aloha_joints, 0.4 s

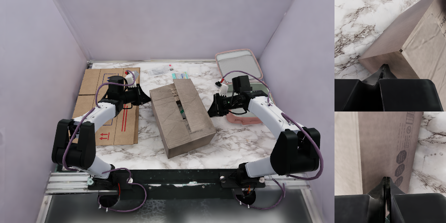R joints 7 84 59 -39 -40 3, 283 -157 130, 25 68 -69, 31 -73 -61, 0. L joints -9 90 51 7 37 -20, 378 133 125, 56 -70 -45, -40 -70 59, 0. Camera -114 44 854, 49 -1 -87, -1 -100 0
[-0.164, 1.576, 0.889, 0.119, 0.644, -0.349, 0.00, 0.125, 1.471, 1.036, -0.680, -0.695, 0.051, 0.00]

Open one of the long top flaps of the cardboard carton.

[-0.095, 1.588, 0.964, 0.064, 0.802, -0.303, 0.00, 0.090, 1.421, 1.030, -0.697, -0.781, 0.042, 0.00]
